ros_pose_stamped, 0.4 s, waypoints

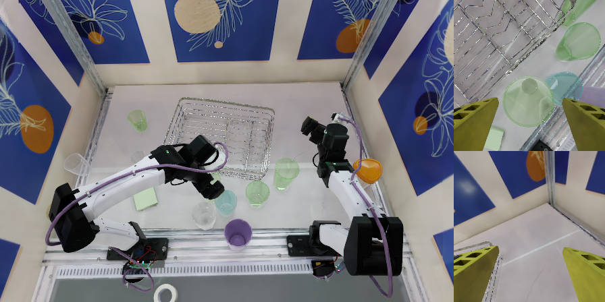R 366 -346 193, 92 -20 -34, -31 -90 -30, 93. L 189 56 156, 24 -33 -91, -81 -59 0, 93. Camera -191 -7 950, 52 0 -85, -2 -100 -1
right_pose: {position: {x: 0.3661, y: -0.3464, z: 0.1929}, orientation: {x: -0.790, y: 0.218, z: -0.572, w: 0.032}}
right_gripper: {position: 0.0930}
left_pose: {position: {x: 0.1886, y: 0.0557, z: 0.1563}, orientation: {x: 0.873, y: -0.441, z: 0.186, w: 0.093}}
left_gripper: {position: 0.0930}

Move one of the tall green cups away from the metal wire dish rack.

right_pose: {position: {x: 0.3661, y: -0.3464, z: 0.1930}, orientation: {x: -0.790, y: 0.218, z: -0.572, w: 0.032}}
left_pose: {position: {x: 0.1902, y: 0.0544, z: 0.1358}, orientation: {x: 0.873, y: -0.441, z: 0.187, w: 0.094}}
